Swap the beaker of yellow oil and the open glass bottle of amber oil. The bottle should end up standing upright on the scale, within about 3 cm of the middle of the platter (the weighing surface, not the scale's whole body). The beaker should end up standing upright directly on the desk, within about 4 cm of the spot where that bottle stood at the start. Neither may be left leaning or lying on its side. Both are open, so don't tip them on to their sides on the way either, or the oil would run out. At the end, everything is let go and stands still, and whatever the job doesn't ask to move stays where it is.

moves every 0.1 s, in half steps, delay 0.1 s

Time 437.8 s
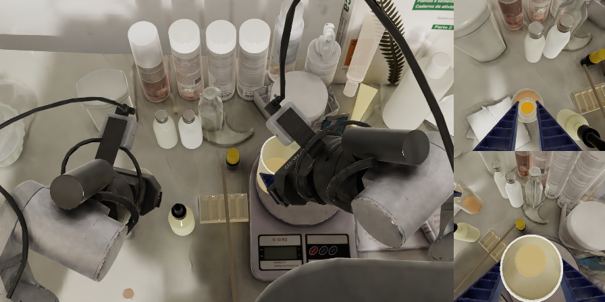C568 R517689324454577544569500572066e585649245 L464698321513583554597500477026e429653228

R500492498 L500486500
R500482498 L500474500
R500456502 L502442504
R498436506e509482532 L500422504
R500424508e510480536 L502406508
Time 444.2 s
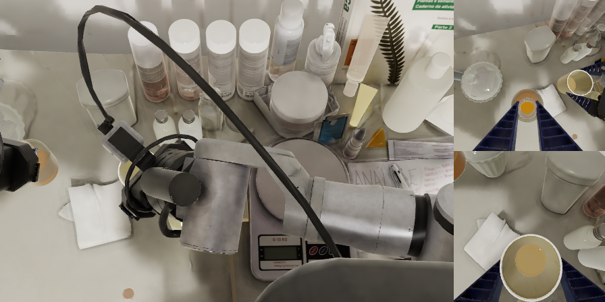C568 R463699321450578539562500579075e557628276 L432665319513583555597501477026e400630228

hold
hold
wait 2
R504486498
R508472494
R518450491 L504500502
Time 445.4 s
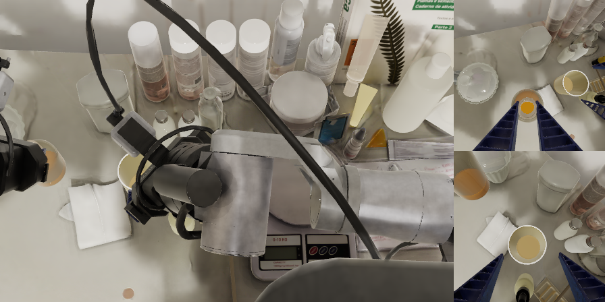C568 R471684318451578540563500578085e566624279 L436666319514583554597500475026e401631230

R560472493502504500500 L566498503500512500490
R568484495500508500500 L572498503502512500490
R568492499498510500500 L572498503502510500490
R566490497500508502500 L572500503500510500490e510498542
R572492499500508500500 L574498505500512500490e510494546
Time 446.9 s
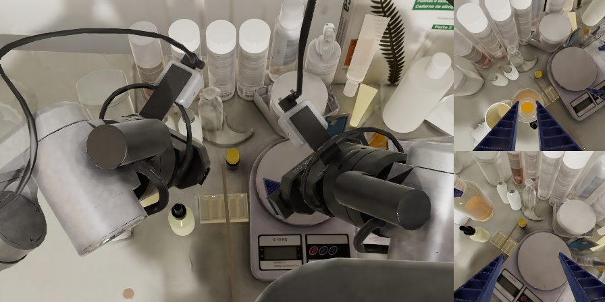C568 R522675318461577550578499562085e609616265 L488667321528583549586500450026e419634261

R566492497500508500500e544488456 L568500503500510500490e530482545
R570490497500510500500 L568500505500510502490
R568492497500510500500 L570500503500512500490
R568492499500510500500 L566502505500510500490
R572492497500508500500 L570506505502510502490
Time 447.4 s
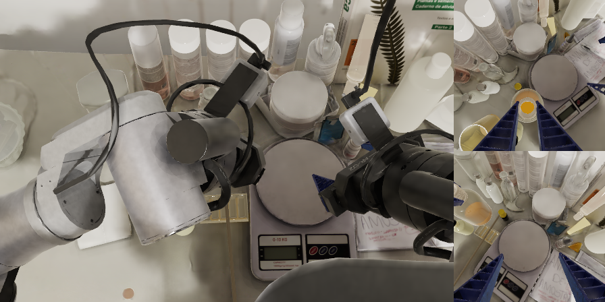C568 R539673317465577553583499556085e621610255 L506668322533583545582499442026e429633270

R568492499500508500500 L568506503502512502490e543488530
R568492497500508500500 L564516501500512500490e537490522
R568492497500508500500 L562526505500510500490
R566494497500508500500e524464457 L560530501500508500490
R544496498500506500500e515478469 L548538502502506502490
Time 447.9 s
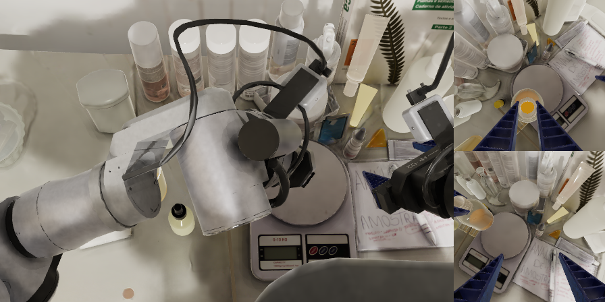C568 R557670317468577556587499550085e629600245 L523672322537583542576499435026e440633275

R528498499 L540548502502506502490
R518498499500504500500 L524554501
R516498499 L512552499
R512498499 L504544498498502500490
R510498500 L504536498
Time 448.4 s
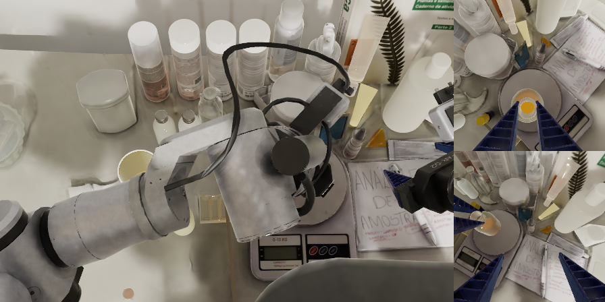C568 R562670317470577557588499547085e632596240 L530684323538583541574500433026e445636273

R512500499 L500524500
R512500499 L500516498
R514500499498504500500 L502506500502500500528
R514498499 L502502498500500502528
R512498501 L502500498500500502524
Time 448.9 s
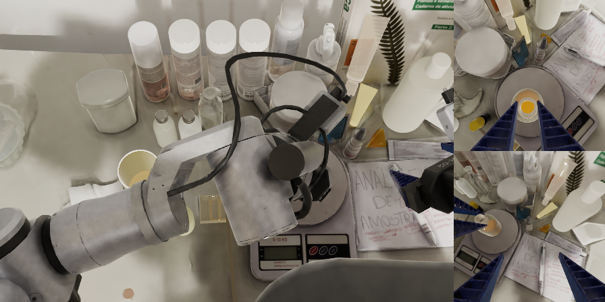C568 R565670317470577557589500547085e632594239 L530688323538583541574500432039e445638272

R512500499 L500500500500500500505
R510500500 L498490498
R508500500 L494478494
L494468492
L494466494
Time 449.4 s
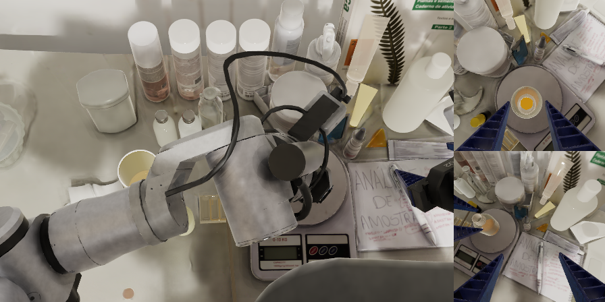C568 R566669317471577557589500546085e632592238 L529686322538583541574500432054e445637272

L496470494
L496474496
L498480496
L498486498
L498488498
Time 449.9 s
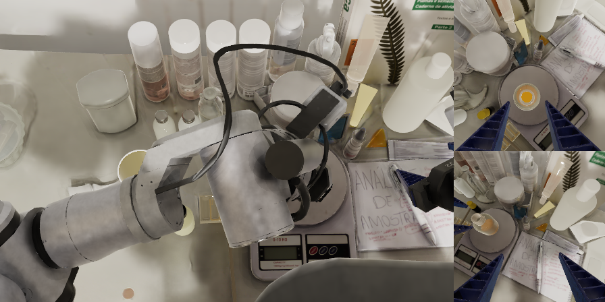C568 R567669317471577557589500546085e632592238 L528680320538583541574500432054e444636273

L498488500
L498486498
L496486498
L498486498
L500492500
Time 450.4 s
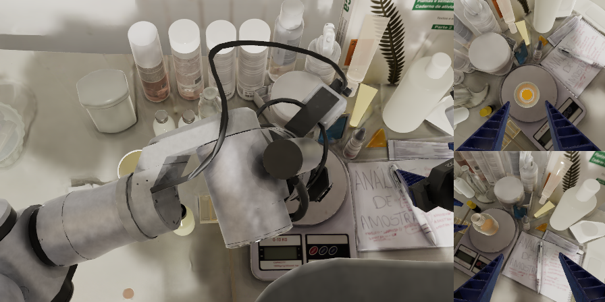C568 R567669317471577557589500546085e632592238 L528678320538583541574500432054e443635274

L500496500
hold
hold
hold
hold
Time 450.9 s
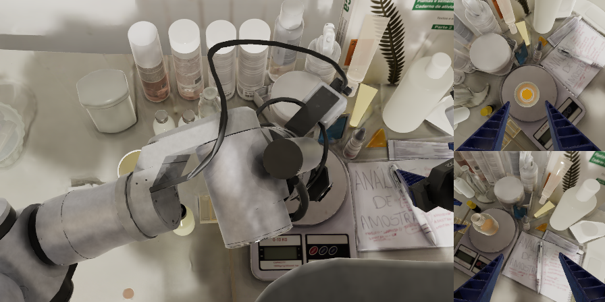C568 R567669317471577557589500546085e632592238 L528677320538583541574500432054e443635274

hold
hold
hold
hold
hold
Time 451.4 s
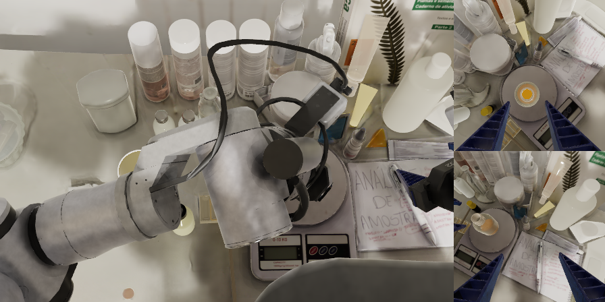C568 R567669317471577557589500546085e632592238 L528677320538583541574500432054e443635274

hold
hold
hold
hold
hold
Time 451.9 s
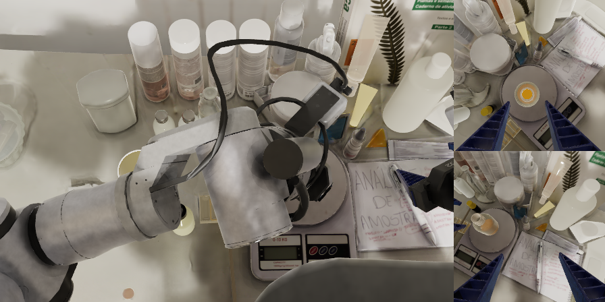C568 R567669317471577557589500546085e632592238 L528677320538583541574500432054e443635274

done
